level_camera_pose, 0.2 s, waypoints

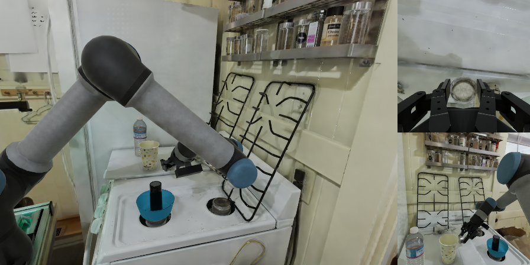R -88 397 759, -34 71 62, -88 0 -48, 39. Camera 478, 1 31 95, 100 -5 0
R478599440466571562412500452039

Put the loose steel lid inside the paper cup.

R478599440466571562412499453000
